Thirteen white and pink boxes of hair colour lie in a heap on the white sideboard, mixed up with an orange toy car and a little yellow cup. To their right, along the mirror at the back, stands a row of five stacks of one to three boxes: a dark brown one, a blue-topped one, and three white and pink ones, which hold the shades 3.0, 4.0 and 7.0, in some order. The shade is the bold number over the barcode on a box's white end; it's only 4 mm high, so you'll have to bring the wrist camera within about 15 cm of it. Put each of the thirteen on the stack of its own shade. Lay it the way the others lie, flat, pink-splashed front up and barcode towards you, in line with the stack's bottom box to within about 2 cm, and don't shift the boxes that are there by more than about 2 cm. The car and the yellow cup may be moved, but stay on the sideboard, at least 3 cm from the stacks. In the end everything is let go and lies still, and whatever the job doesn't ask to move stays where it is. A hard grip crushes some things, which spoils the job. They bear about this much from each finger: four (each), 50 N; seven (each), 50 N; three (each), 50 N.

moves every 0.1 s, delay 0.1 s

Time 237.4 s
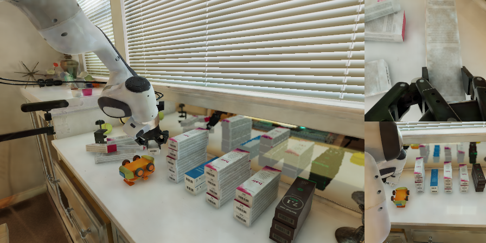C517 R466587450501583556600496504045e409463347

R488426463486499501490
R488430459484499501490
R490431454480499500490
R492430451478499500490
R495424449474499498490
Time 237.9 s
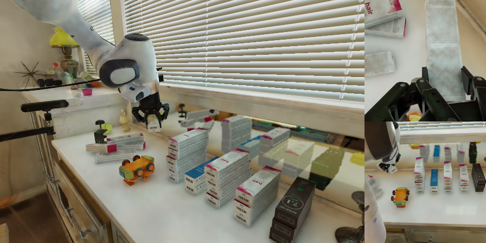C517 R467560441502593538599493511045e399452334

R498419450471499497490
R502416449468500495490
R506416449466500494490
R511420445465500493490
R515424442464500492490
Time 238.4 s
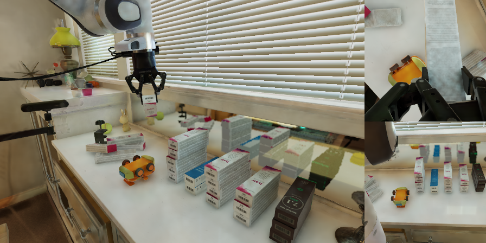C517 R467532426506600501598494521045e395448327

R519438435464500491490
R522450431465500491490
R524479429466499492490
R524502426467498492490
R522527428467498492490
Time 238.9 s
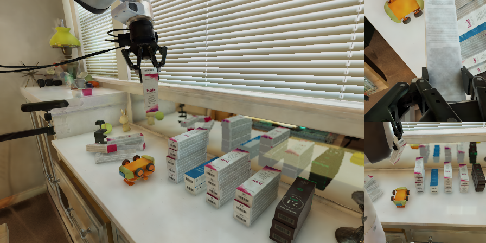C517 R474518404516591463596494528045e396450330

R519544430467498492490
R514555432468498493490
R512559434470498493490
R511560439475498493490
R512561444479498492490
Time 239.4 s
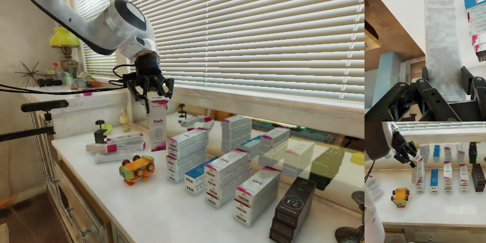C517 R480542384523571433594502534045e399453337

R510554454485498493490
R508547462489499493490
R506530473494500494490
R505516481496500494490
R505501486498500495490
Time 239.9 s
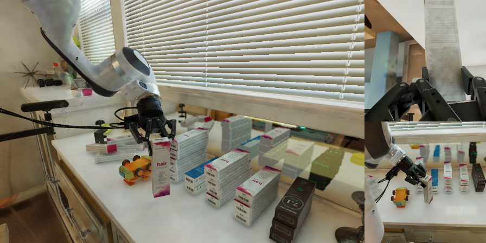C517 R481563374526561425594504535045e402457343

R505492488499500495490
R505487489499500495490
R505486488499501495490
R505486488499501495490
R505486488499501495490
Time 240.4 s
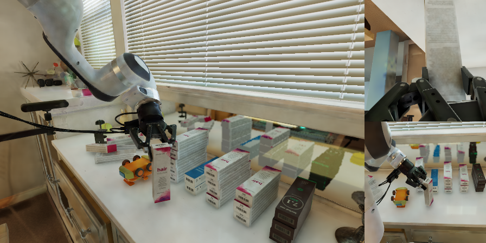C517 R482565373526560424594503535045e402458344

R503487489499500496490
R499489492
R496492494
R495495497
R496498498
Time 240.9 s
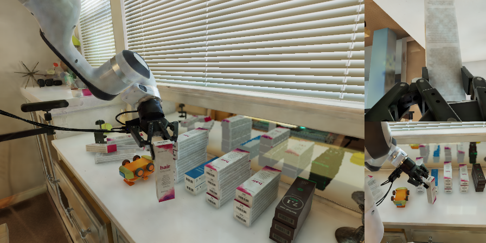C517 R483562371528559424594500535045e401457343

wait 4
R502500501
R502501501
R502501501
R502501502
R502501502
R502501502
R502501502
R502501502
R502501502
R501501501
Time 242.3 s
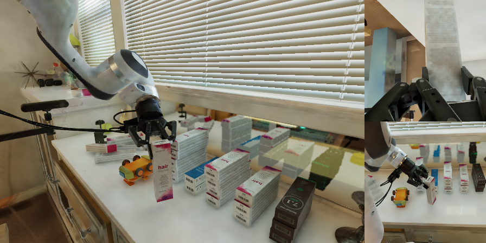C517 R482562370529558424594500535045e401456342

hold
hold
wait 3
R500504501
R499508502
R499515502500499501490
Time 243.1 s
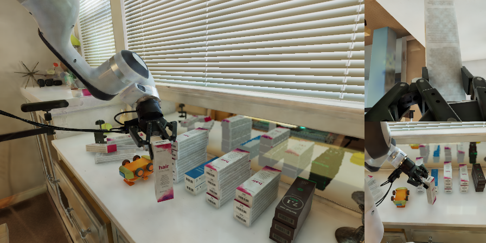C517 R483562371529558424594500535045e401457343

R499520503
R500521504
R500520505
R500514505503499500490
R500509505503499499490
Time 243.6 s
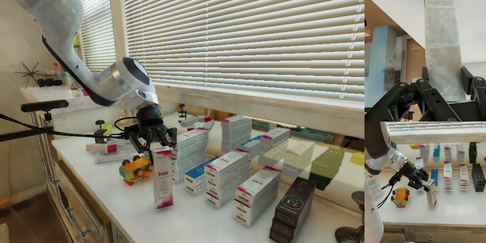C517 R482567370529556422593502536045e402459345

R500506505503499499490
R500505504503500499490
R500505504503500499540
R500505504503499499540
R499504503503499500540
